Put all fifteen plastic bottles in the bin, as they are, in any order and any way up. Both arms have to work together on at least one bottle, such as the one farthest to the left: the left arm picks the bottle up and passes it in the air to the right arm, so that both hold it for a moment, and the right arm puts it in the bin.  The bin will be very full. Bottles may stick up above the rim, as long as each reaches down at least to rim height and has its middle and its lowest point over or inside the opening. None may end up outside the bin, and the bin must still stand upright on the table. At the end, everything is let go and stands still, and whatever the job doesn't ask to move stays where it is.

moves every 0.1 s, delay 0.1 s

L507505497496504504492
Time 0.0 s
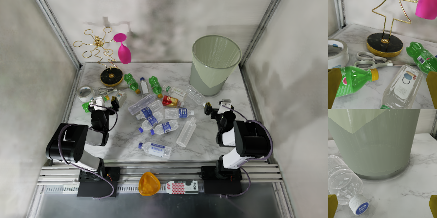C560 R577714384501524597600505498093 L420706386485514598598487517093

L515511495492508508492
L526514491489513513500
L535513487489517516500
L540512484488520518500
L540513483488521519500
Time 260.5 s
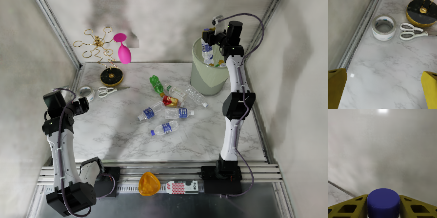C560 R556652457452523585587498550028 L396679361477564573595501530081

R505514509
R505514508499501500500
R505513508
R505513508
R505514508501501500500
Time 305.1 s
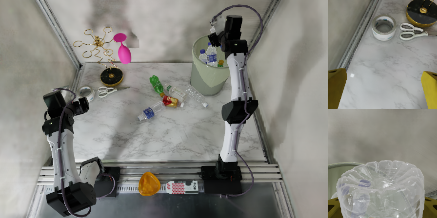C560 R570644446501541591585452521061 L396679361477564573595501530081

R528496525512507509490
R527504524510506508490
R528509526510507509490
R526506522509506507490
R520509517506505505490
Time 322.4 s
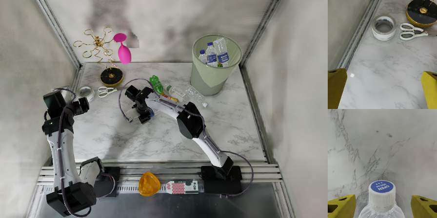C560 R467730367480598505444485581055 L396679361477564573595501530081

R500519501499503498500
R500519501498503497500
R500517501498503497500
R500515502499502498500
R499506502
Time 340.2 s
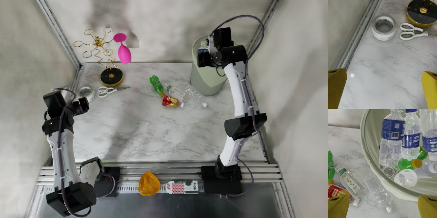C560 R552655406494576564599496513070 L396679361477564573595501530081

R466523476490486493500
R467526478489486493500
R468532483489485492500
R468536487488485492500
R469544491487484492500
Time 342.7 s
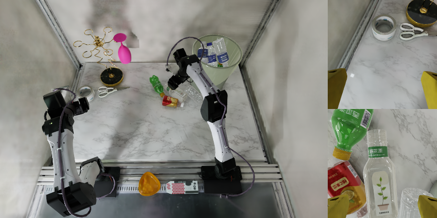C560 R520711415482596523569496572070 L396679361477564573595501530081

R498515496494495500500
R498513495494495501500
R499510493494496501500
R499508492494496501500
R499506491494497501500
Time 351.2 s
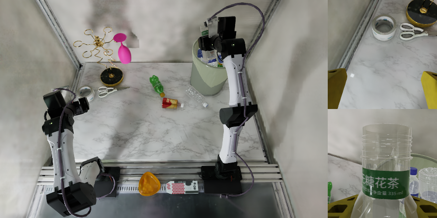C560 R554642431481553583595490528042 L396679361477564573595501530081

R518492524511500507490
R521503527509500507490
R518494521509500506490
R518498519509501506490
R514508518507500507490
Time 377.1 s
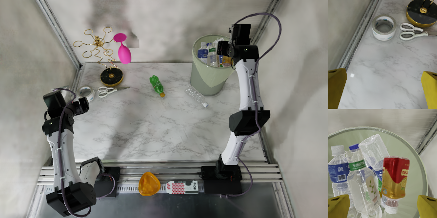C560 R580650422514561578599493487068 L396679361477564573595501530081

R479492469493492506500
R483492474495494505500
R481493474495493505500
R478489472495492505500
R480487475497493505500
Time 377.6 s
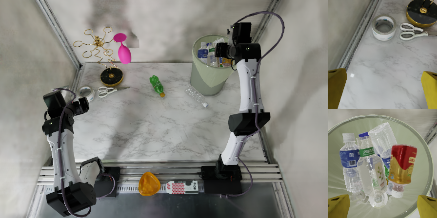C560 R575648416508567574600496493068 L396679361477564573595501530081

R484491480497494504500
R488500484496496504500
R490500486496496503500
R490500488497497503500
R490500489498497503500
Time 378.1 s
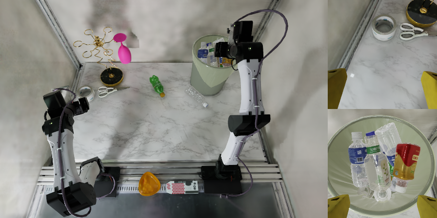C560 R573645413505567574600498495068 L396679361477564573595501530081

R492502491498497502500
R494500492499498502500
R498500493
R499500495
R500501498
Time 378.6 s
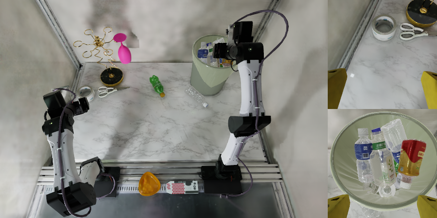C560 R571645411502568573600500497068 L396679361477564573595501530081

hold
R501501502
hold
hold
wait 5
R493496507505499501486
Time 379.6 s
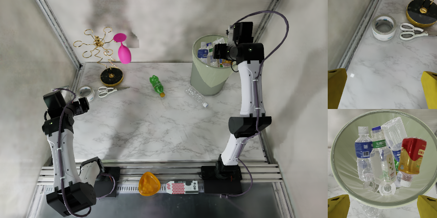C560 R571645410501569573600501498068 L396679361477564573595501530081

R486491513510498502486
R473494514514495504492
R462492512518494506500
R457491507520493506500
R455487506522492506500
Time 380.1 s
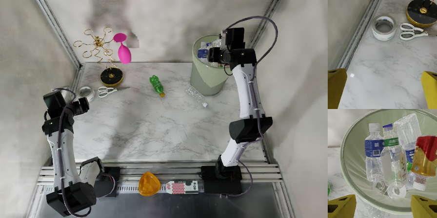C560 R561652411495565576600503504055 L396679361477564573595501530081

R463485507520494506500
R464484505519494505500
R463484502519494504500
R463486498517494503500
R464491496516495502500
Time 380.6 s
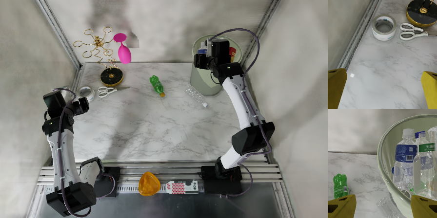C560 R546654410483555582599507516055 L396679361477564573595501530081

R468496497515496502500
R470504497513497502500
R474510498511498502500
R477514499510499502500
R480516499510499502500
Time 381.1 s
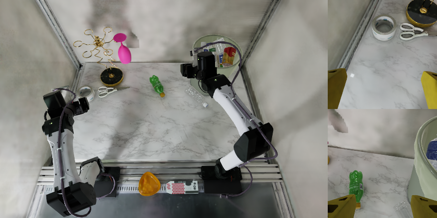C560 R530664405474549583596506527055 L396679361477564573595501530081

R488504502510500502500
R490504502509500502500
R489507502509500501500
R486520499507499500500
R489516499505499500500
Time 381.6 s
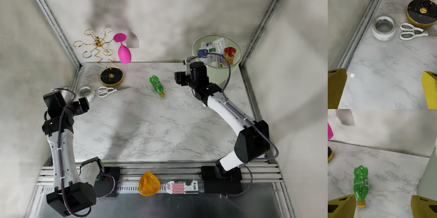C560 R524673403470547583595505531055 L396679361477564573595501530081

R490517502505500500500
R490520504506500500500
R486533501504499499500
R489529502503499499500
R489531504503499498500
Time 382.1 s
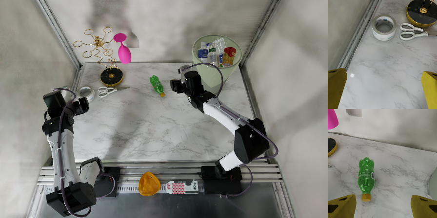C560 R519684400467547582593505535055 L396679361477564573595501530081

R489533504503499498500
R487541502502499498500
R490534502
R490533502502499498500
R490532502503499499500
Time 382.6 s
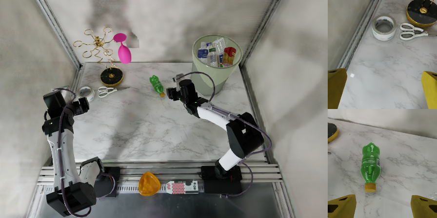C560 R514698398464549579592504539055 L396679361477564573595501530081

R488540501503499498500
R491535500502499498500
R491531501503499498500
R492524502504500499500
R492525502504500499500
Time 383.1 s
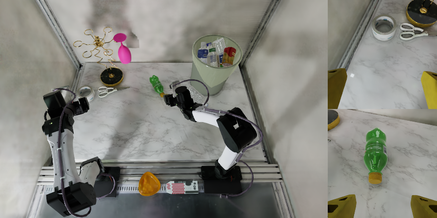C560 R510709397462551578591503542055 L396679361477564573595501530081

R494527500503500498500
R497523501503500498500
R498518502503501498500
R498515502503501498500
R499516501
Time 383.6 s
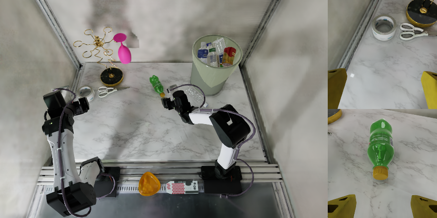C560 R507717396461550577590503544055 L396679361477564573595501530081

R500517500501501498500
R501518499
R501518499
R501517499501501497500
R502515500501501497500
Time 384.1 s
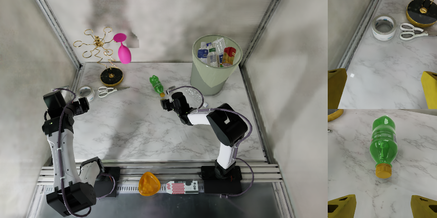C560 R506719396460550577589503545055 L396679361477564573595501530081

R503512501501501497500
R503510501501501498500
R504510501501501498500
R503510501501501498500
R503510501501501498500
R504509500501501497500
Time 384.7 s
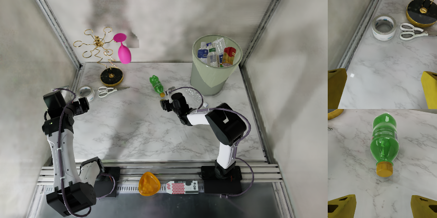C560 R506721395460551577589503545055 L396679361477564573595501530081

R503505500
R502501501
hold
hold
hold
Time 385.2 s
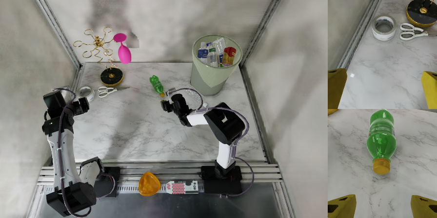C560 R507723396462550577590501544055 L396679361477564573595501530081

hold
hold
R493508511
R487514522
R483515530
R484503530502501502500
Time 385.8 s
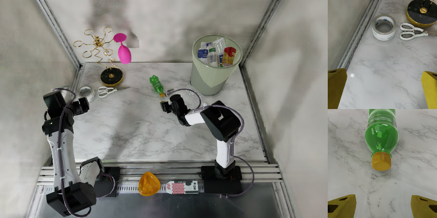C560 R505729398463554576590499544055 L396679361477564573595501530081

R486494528504501504500
R488492526503501504500
R490495525503501503500
R492495522502501503500
R494495518502500502500
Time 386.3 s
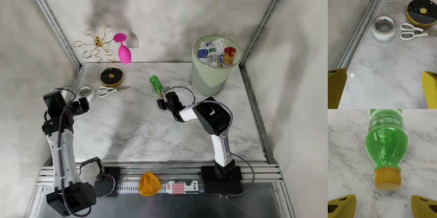C560 R500733405463553576590499544055 L396679361477564573595501530081

R495494517
R495494517502501502500
R495494518501501503500
R496495518
R498495516
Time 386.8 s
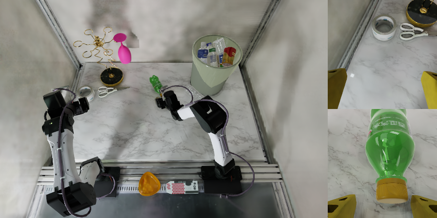C560 R498734408463552577590499544055 L396679361477564573595501530081

R500495513
R501495510
R500494509
R500494509
R500495507
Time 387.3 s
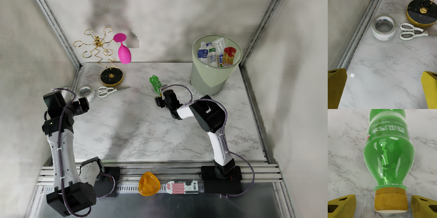C560 R497733411463550578590499543055 L396679361477564573595501530081

R500499503
R500503500
R499504498
R500504498
R500502498
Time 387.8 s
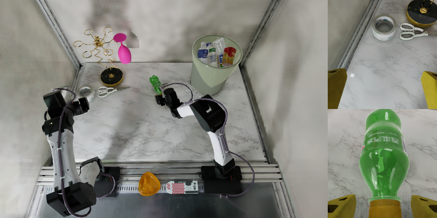C560 R498732412463550578590500543055 L396679361477564573595501530081

hold
hold
hold
hold
hold
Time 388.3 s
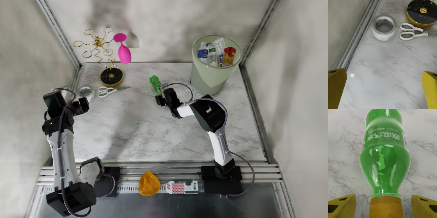C560 R498733412463551578590500543055 L396679361477564573595501530081

R500499500501500500467
R500499500501500500467
R500499500501500500482
R500499500501500500494
R500499500501500500494
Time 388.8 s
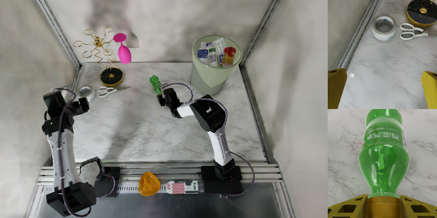C560 R498733412463551577590500543028 L396679361477564573595501530081

R500499500501500500494
R502494497498500498504
R505489494495500496500
R507470492495499494500
R510451490494499492500
R517433490496499490500
R523420493499498488500
R531418493501498486500
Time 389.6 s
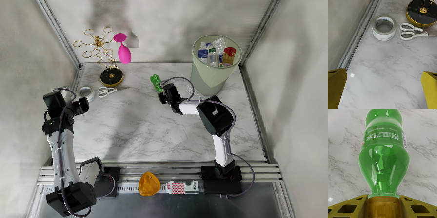C560 R500722409466558574590498544028 L396679361477564573595501530081

R538423491501498484500
R542430488500498482500
R544433486500498481500
R547433485500498480500
R549432484501499480500
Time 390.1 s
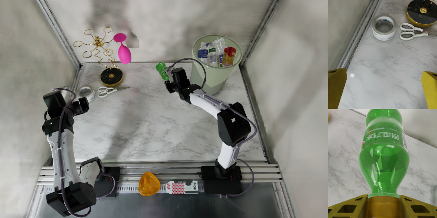C560 R512692409473561575587483546028 L396679361477564573595501530081

R551432482501499479500
R552432481501499479500
R553434479501499479500
R555435478500499479500
R557437477500499479500
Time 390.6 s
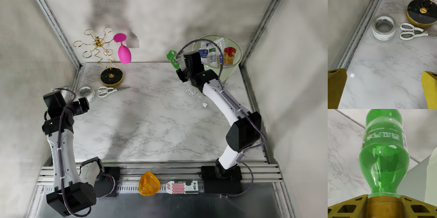C560 R527669408483562576583467545028 L396679361477564573595501530081

R559438477500500479500
R563446477498501478500
R565454477497502477500
R562471480494503477500
R556490484490503477500
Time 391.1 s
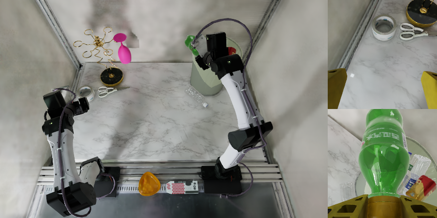C560 R548643405497559580576450540028 L396679361477564573595501530081

R547503488487502479500
R547509489486502480500
R548507488487503480500
R545504487488503482500
R539507488488503483500
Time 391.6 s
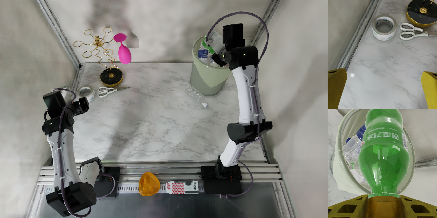C560 R567640404513566574567439542028 L396679361477564573595501530081

R533511489488502485500
R529515489488501487500
R525513490490501489500
R520508491492501491500
R513509493493501493500
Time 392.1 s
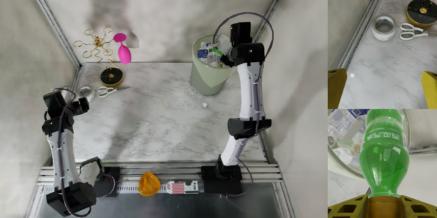C560 R578643402524570567560435547028 L396679361477564573595501530081

R509511494493501494500
R507512494494501495500
R507513493494501496500
R507515493494501496500
R507509493496501497500
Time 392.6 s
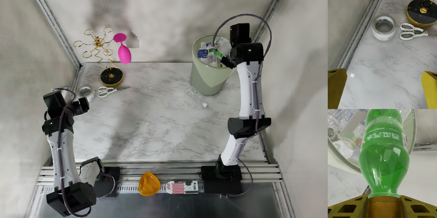C560 R578647402525573563559437550028 L396679361477564573595501530081

R507502494498501497500
R507495494500501497500
R506494494501500497500
R505494494501500497500
R505494494501500497500
R505494494
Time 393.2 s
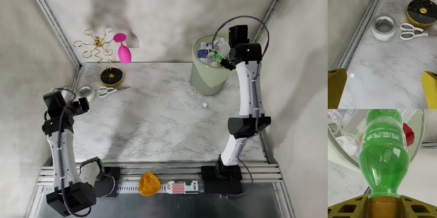C560 R579650402526576560559438553028 L396679361477564573595501530081

R505493494
R504492495
R503491496
R501494498
hold
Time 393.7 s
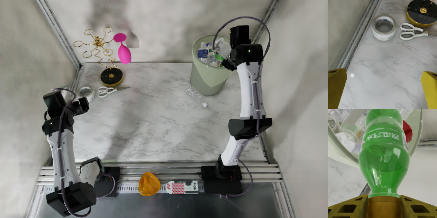C560 R580649401527574561557437552028 L396679361477564573595501530081

R500502501
R499502502
R500502501
hold
hold
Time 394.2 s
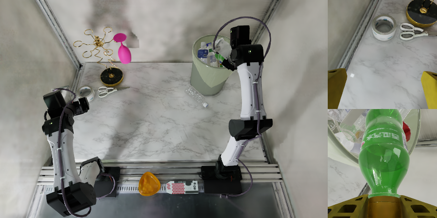C560 R580649401528574561557436552028 L396679361477564573595501530081

hold
R499501501499500500514
R499501501499500500514
R500501501499500500510
hold
R499503501
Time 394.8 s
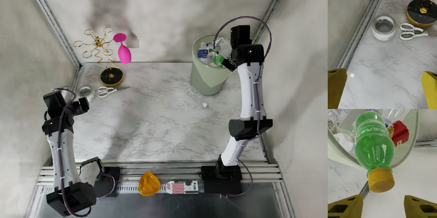C560 R580648401528573562557436551041 L396679361477564573595501530081

R500505501
R497498494499501501500
R495489487500501501500
R490477483505504507500
R487470482509507513500
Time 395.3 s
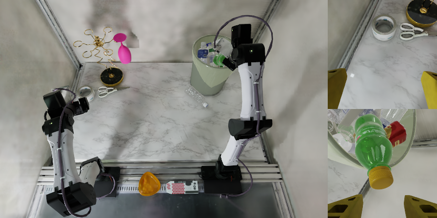C560 R581644400528572563557435549041 L396679361477564573595501530081

R484479488510509519500
R483489494509509523500
R483498500507509526500
R482497502508509528500
R483494505509510529500
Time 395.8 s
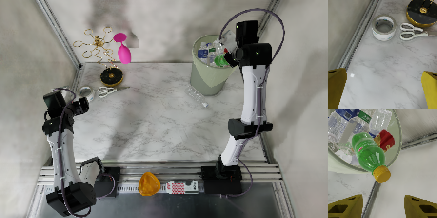C560 R577636398522568570576443532041 L396679361477564573595501530081

R483492507511510530500
R485490510512511530500
R486490512512511531500
R487487511513511530500
R487485510513510528500
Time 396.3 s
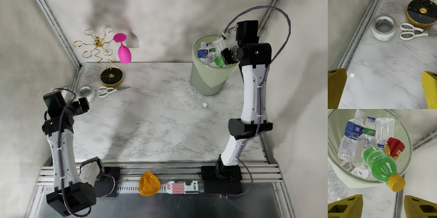C560 R574637400513568572591464518041 L396679361477564573595501530081

R488483507512508524500
R489479506513507523500
R490479505513507523500
R491481503511506519500
R491481503510504517500
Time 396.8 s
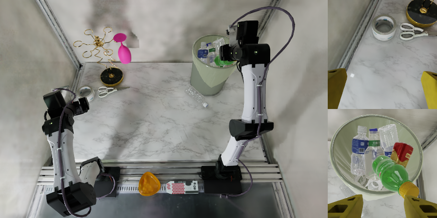C560 R572638404506566575599485505041 L396679361477564573595501530081

R492481502510504515500
R493482501509502512500
R494484499508501509500
R494483498507500507500
R495484497507499505500
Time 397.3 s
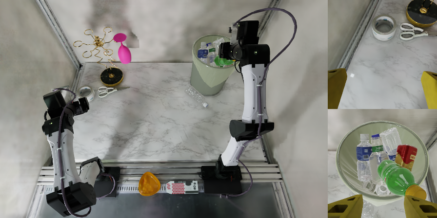C560 R572637406503564577600496499041 L396679361477564573595501530081

R495483496507499505500
R495483496507499504500
R496485497506499504500
R497489498504499503500
R498497501
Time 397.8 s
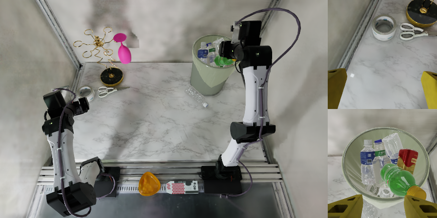C560 R571633404501560580600499500041 L396679361477564573595501530081

R499503502
R500503502
R500504502
R501504501
R501504501
R501503501
R500503501
R500503501
R500503501
R497503501501497499513
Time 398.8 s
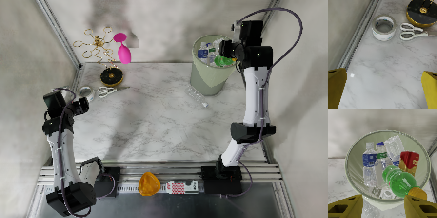C560 R570632404499559581600501500041 L396679361477564573595501530081

R494503501503494499513
R492510494504490499507
R491507486507487499500
R491507479510485499500
R490507479512483498500
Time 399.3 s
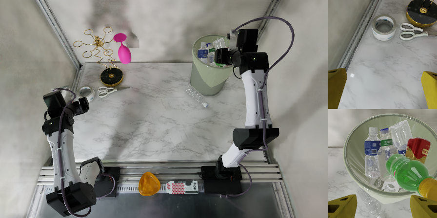C560 R569644402493563577600502507053 L396679361477564573595501530081

R491501487512486498500
R492506492511485498500
R494512494511485498500
R495517491509486498500
R496518491509485497500
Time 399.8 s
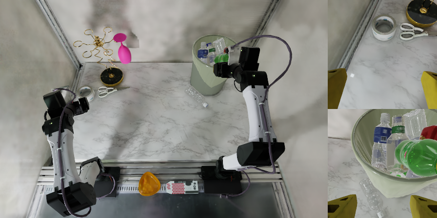C560 R568655396482560578598503520053 L396679361477564573595501530081

R496516492510485497500
R498519492510485497500
R498522491509486498500
R499523492509486498500
R499524492508486498500
